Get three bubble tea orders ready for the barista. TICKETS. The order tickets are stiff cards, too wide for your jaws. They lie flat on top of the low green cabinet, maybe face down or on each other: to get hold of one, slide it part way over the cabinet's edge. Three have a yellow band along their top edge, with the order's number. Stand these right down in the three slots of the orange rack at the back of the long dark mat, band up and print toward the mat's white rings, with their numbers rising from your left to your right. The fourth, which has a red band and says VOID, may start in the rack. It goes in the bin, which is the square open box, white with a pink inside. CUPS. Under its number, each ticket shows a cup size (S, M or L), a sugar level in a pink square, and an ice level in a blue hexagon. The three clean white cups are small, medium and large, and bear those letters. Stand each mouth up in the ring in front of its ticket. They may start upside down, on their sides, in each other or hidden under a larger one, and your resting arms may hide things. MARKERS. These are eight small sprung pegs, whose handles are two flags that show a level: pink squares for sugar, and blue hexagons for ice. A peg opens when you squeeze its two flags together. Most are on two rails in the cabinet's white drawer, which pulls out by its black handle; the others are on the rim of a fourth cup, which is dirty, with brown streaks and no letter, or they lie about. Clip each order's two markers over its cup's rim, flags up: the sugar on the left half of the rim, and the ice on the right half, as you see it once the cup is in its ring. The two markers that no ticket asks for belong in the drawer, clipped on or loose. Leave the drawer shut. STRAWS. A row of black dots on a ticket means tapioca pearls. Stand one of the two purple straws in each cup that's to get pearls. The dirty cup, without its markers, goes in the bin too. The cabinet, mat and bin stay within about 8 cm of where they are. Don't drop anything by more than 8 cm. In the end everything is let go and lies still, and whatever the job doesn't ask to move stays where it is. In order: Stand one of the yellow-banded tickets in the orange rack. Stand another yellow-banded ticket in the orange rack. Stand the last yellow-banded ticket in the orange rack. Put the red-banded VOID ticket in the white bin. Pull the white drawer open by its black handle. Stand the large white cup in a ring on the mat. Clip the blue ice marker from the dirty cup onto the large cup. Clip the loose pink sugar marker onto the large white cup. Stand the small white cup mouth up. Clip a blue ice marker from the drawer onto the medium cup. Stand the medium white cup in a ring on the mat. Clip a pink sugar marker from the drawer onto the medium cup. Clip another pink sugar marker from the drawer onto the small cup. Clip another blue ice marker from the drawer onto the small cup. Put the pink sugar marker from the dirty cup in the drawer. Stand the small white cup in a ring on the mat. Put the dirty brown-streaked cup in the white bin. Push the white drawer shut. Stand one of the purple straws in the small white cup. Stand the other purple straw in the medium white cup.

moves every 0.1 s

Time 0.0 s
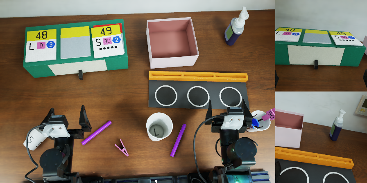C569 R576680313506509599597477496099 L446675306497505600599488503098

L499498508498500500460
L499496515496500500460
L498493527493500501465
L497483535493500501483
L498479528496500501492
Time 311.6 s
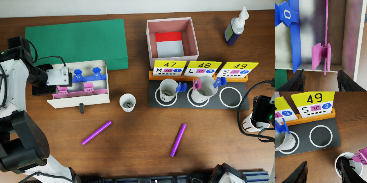C569 R597666307511577563598503480037 L429695329523597511514508401038

L500500502
hold
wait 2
L502502501499500499500
L502505501498501499500
L504510501497501498500
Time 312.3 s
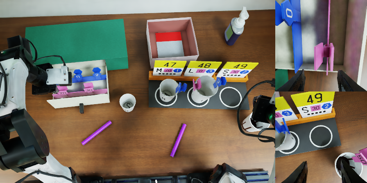C569 R597666307511577563598503480037 L428696330523597511513508401038

L506513500495501498500
L507515500495502498500
L508514500495502498500
L508512499496502498500
L508509499497502498500
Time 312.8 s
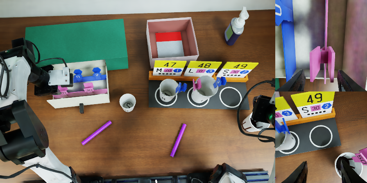C569 R597666307511577563598503480037 L428702329525597505513501401038

L508508500497502498500
L509508500497502498500
L510509500497502498500
L511508500497503498500
L510506500498502499500
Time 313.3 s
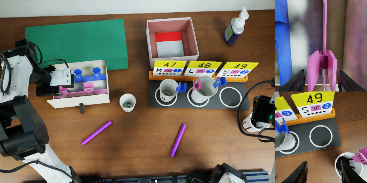C569 R597666307511577563598503480037 L429705329527596501513497401038

L508503500
L508501500
L507500499
L507500499
L507500499
L506500499
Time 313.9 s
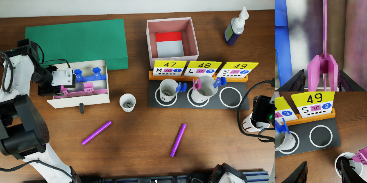C569 R597666307511577563598503480037 L430706330527596500511497401038

L504500499
L502500499
L502500498
L501501499
L501501498
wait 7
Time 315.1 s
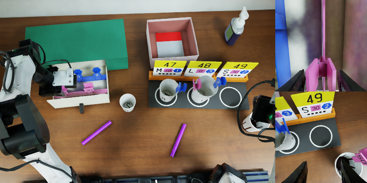C569 R597666307511577563598503480037 L431706329527596500511497401038

L500499500500500500494
L500499501500500500494
L500499501500500500488
L500499501500500500488
L500499501500500500488
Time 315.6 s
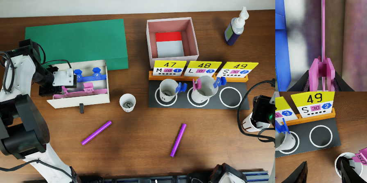C569 R597666307511577563598503480037 L431706329527596500511497401021

L500499501500500500488
L500499502501501500490
L499499502501501500490
L499499501500500500494
L500499501500501500494
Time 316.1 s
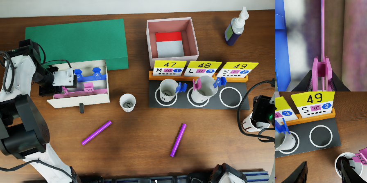C569 R597666307511577563598503480037 L431706329527596500511496401017

L499496501502500500494
L500492501503500501504
L500488499504500501500
L500483498505500501500
L501479497506500502500
L501477496507500502500
L501478495506500502500
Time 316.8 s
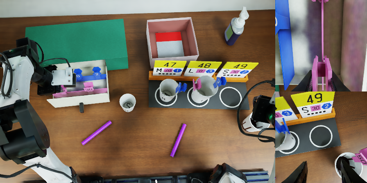C569 R597666307511577563598503480037 L431701329526597505511502401017

L502481493505500501500
L502487494504500501500
L501492494
L501496494
L501498494
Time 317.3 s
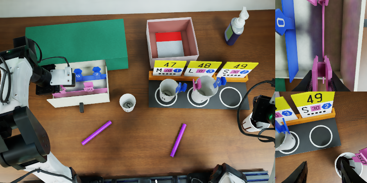C569 R597666307511577563598503480037 L431698329525597508511505401017

L501497494
L501497495
L500496497
L499498498
hold
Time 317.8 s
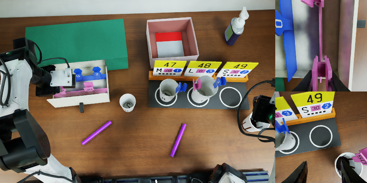C569 R597666307511577563598503480037 L432697328525597508511506401017

hold
hold
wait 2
L510487501499497500500
L519474501498493501500
L529467503499487501500
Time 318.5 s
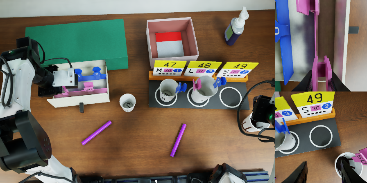C569 R597666307511577563598503480037 L436695327525597506513503401017

L533464508501483503500
L531469506500480503500
L532476505498478503500
L533480504498475503500
L531482504498476503500
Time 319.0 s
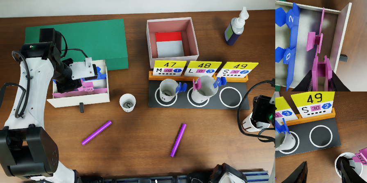C569 R597666307511577563598503480037 L452686328522597510530503405017

L531483504499475502500
L532484505500474502500
L530486505500475501500
L532487506501474501500
L533488509502473500500
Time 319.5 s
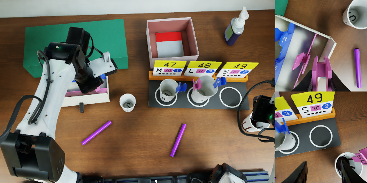C569 R597666307511577563598503480037 L468683327520597512552500415017

L530489509503476500500
L531489509504475499500
L533490510504474499500
L530491509503476499500
L531492509503475498500
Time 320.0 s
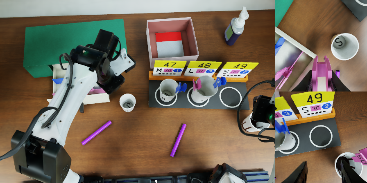C569 R597666307511577563598503480037 L484682328519597518571499429017

L533493511503474497500
L530496511503476498500
L532499512502476497500
L534503513501475496500
L530504512500477497500
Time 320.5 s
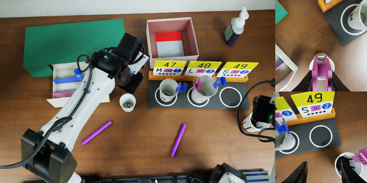C569 R597666307511577563598503480037 L499680328521595525585495447017

L532504511500476496500
L534503513501476495500
L530503513501478495500
L527505512500479496500
L523505512500481497500
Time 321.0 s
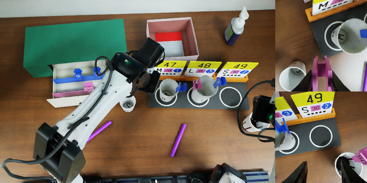C569 R597666307511577563598503480037 L512680329524593528593486467017

L522505513501483497500
L519505512501485498500
L513504512501487499500
L510506512501489501500
L508508512501491501500
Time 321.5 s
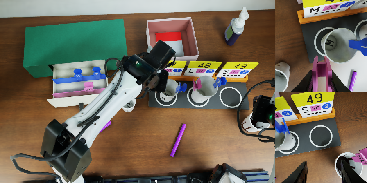C569 R597666307511577563598503480037 L519681329525592530596481479017

L508509512501492502500
L508509511501493502500
L508509511501494502500
L508509511501494502500
L506507512502495502500
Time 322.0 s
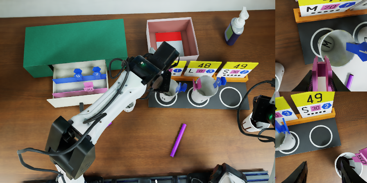C569 R597666307511577563598503480037 L521684329524593529597480483017

L504506511502495503500
L503504511503496503500
L502504511503496503500
L502504511502497503500
L501504511502497503500
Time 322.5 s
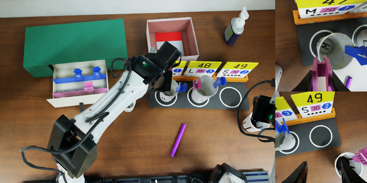C569 R597666307511577563598503480037 L522684331523592530597480485017

L500504508502498503500
L499503504
L500500502
L501499502
hold
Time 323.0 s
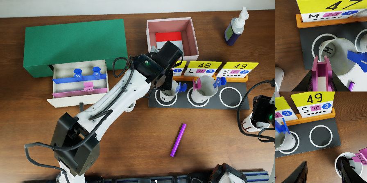C569 R597666307511577563598503480037 L522685332521592532598483486017

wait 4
L501501499
L502501499
L501503499
L501505500499500500500
L501506500
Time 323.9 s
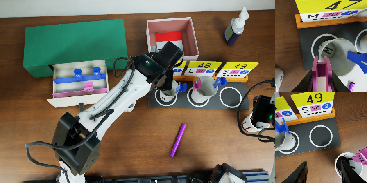C569 R597666307511577563598503480037 L522685333520592532598483486017

L501508500498500501500
L500508499
L500507499
L500506499498500501500
L500507499
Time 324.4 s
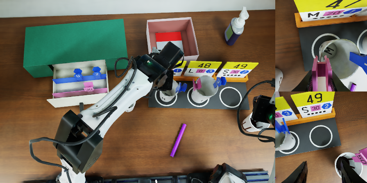C569 R597666307511577563598503480037 L523688333519593531598484487017

L501510499498500501500
L501509499498499501500
L502510499497499501500
L502510499497499501500
L502507499
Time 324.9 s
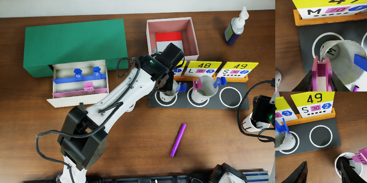C569 R597666307511577563598503480037 L523692333517594528598486488017

L502505499498499501500
L502505499
L501505499
L499504498
L499503498
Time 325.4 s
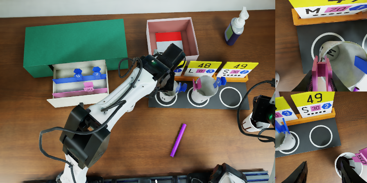C569 R597666307511577563598503480037 L524693333517595528598486489017

L499502498
L499502498
L499502498
L499502498
L499502498
L499502498
L499502499
L499502499
L499502499
L499502499
L499502499
L499502499499499500520
L499502499499499500520
L499502499499500500512
L499502499
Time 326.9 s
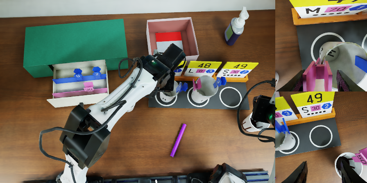C569 R597666307511577563598503480038 L524693333517595528598486489036

L499502499
L499502499
L499496498500500500500
L499490497501500499500
L498481497503500497500
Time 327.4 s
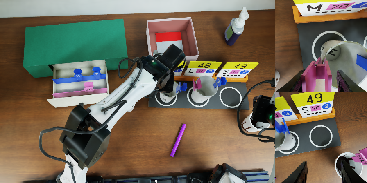C569 R597666307511577563598503480038 L523694333516595527599487489036

L498472497505500496500
L498458496506500495500
L499444497507500494500
L502448500507500493500
L506456505508500492500
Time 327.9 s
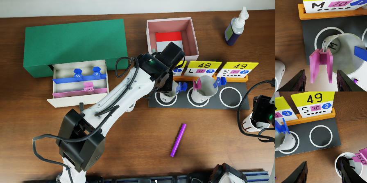C569 R597666307511577563598503480038 L521688331516595527599487489036

L505467504507500494500
L504472503506500495500
L504472503506500495500
L504473503506500495500
L504475502505500495500
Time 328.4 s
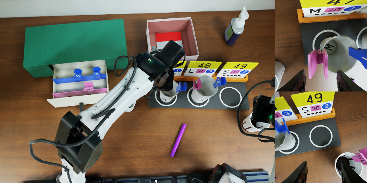C569 R597666307511577563598503480038 L522683331518594530598484489036

L503482501504500496500
L501492501
hold
L501503500
L501503500
L501503500
L501503500
L500503500
L500503500
L500503500
L500503500
L500503500
L491503500499505503500
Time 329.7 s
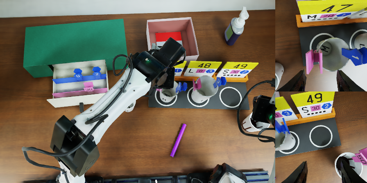C569 R597666307511577563598503480038 L522679331521592533598482488036

L482503501499510504500
L471503501499517507500
L460503501499521509500
L456500500500524509500
L457497499500527508500
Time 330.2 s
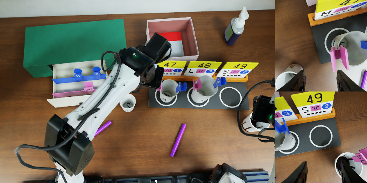C569 R597666307511577563598503480038 L512681333519594527595489471036

L458498498500528508500
L458501498500529508500
L459503497500529509500
L459504496499529509500
L459505497499529508500
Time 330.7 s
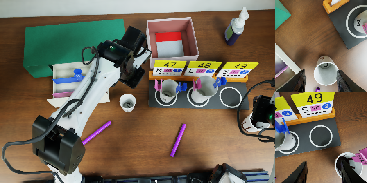C569 R597666307511577563598503480038 L496682333517596520582498443036

L459506497500529508500
L458507497500529508500
L459508495499529508500
L459509496499529508500
L459510496499529508500
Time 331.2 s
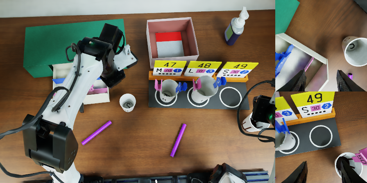C569 R597666307511577563598503480038 L481686334512598515561504421036

L458511495499529508500
L458512495499529508500
L460512496499528508500
L464510497500525508500
L469509498500522507500
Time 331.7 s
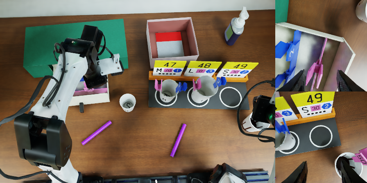C569 R597666307511577563598503480038 L467691334508599510534507406036

L478506498500515505500
L481506498500513504500
L482507498500511504500
L481507497499509504500
L482506497499508504500
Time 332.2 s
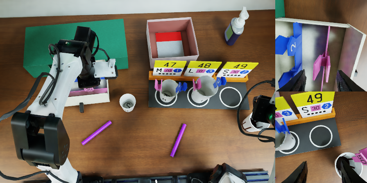C569 R597666307511577563598503480038 L461693334506599510520508402036

L484505497499507503500
L484506497499507503500
L484506497499507503500
L485506497499506503500
L488505497499504502500
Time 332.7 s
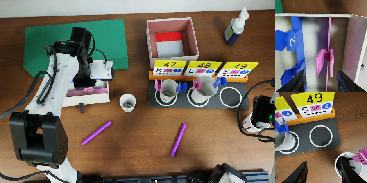C569 R597666307511577563598503480038 L458694334505599510513509401036

L491504496499503502500
L492503496
L493503496
L493502497
L493502496
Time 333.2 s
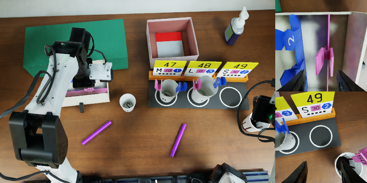C569 R597666307511577563598503480038 L457695334504599509511509401036

L494502497
L496501498
L498499499
hold
hold
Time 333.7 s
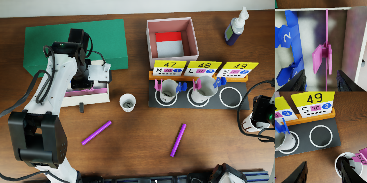C569 R597666307511577563598503480038 L456696333503600508510508401036

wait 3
L500502500499499500500
L500505500498499500500
L500510500496499500500
L500515500494500500500
L500521500493500500500
L500524500492500500500
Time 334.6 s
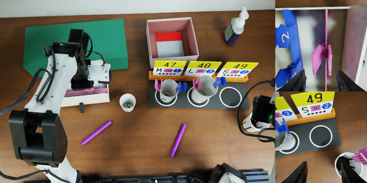C569 R597666307511577563598503480038 L456697333503600507510506401036

L500523500492500500500
L501521500493500500500
L501520501494500500500
L501519501494500500500
L501519501494500500500
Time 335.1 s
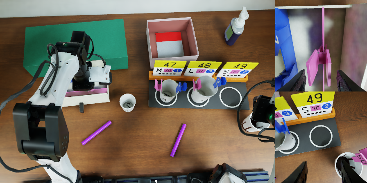C569 R597666307511577563598503480038 L455702332503600501511501401036

L501519501494500500500
L501515502495500500500
L502512502496500500500
L501510503497500500500
L502508503
L502509503
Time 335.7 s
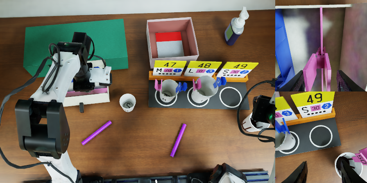C569 R597666307511577563598503480038 L455704332502600499511498401036

L502509503
L501506503
L501501503
L501499502
L501499501
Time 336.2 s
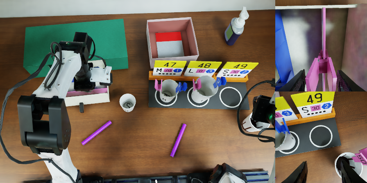C569 R597666307511577563598503480038 L455706333502600497511497401036

hold
L501500500500500500494
L501500500500500500494
L501500500500500500488
L501500500500500500488
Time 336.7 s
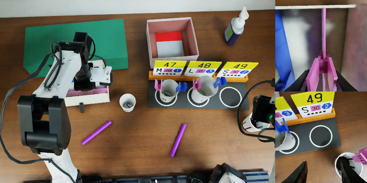C569 R597666307511577563598503480038 L455706333502600497511497401024

L501500500500500500488
L501500500500500500488
L501500500500500500490
L501500500500500500491
L500500500500500500494
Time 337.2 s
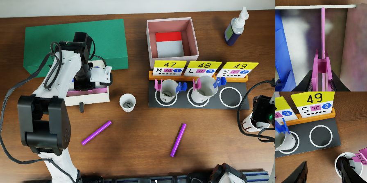C569 R597666307511577563598503480038 L455706333502600497511497401017

L500500500500500500494
L500497499501500500504
L500494499
L500489498503500500500
L500484498505500499500
L500480497506500499500
L500476495507500499500
L500475494507500499500
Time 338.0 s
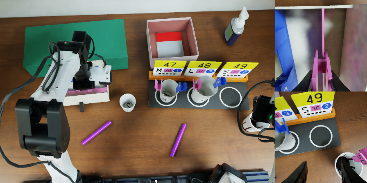C569 R597666307511577563598503480038 L455702333503600501511500401017

L500476492507500499500
L500483492504500500500
L500489492
L500495493
L499495493
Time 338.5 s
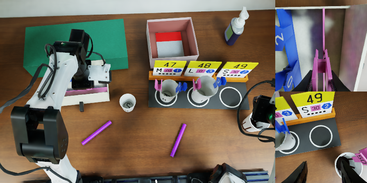C569 R597666307511577563598503480038 L455699333503600505511504401017

L499495493
L499495494
L500497496
L500499498
hold
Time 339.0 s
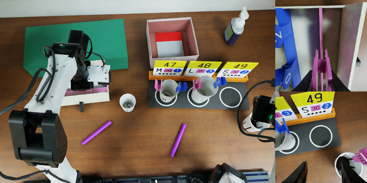C569 R597666307511577563598503480038 L455697332503600506511505401017

hold
hold
L506487499502500501500
L513474498503499502500
L527462494505502501500
L537455494508505500500
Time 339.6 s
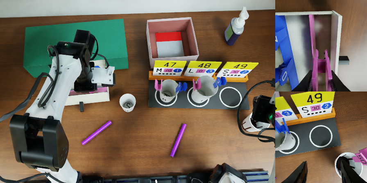C569 R597666307511577563598503480038 L461691328501600504509504400017

L540462490509507499500
L538472487508508499500
L530482488506507499500
L528493483505508499500
L529503478504509499500
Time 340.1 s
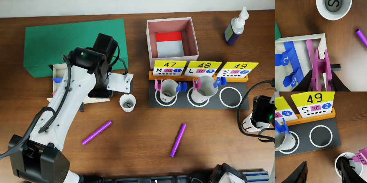C569 R597666307511577563598503480038 L475683320503599513496513401017

L529506478504509499500
L527508481505509498500
L523510484505507498500
L519511486505506498500
L516509489504505499500
